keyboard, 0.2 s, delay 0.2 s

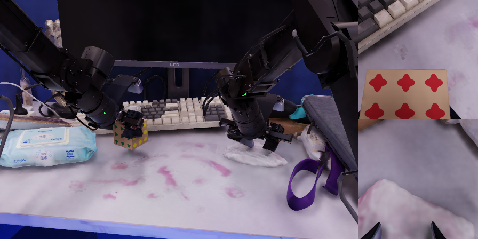R 193 380 773, 38 79 49, 79 0 -61, 44. L -116 337 771, 41 70 59, 82 0 -57, 57. Camera 400, 0 37 93, 100 0 0

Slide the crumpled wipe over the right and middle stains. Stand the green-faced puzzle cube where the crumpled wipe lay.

R> a19 s35 x1 L> a15 r13 w30 x11
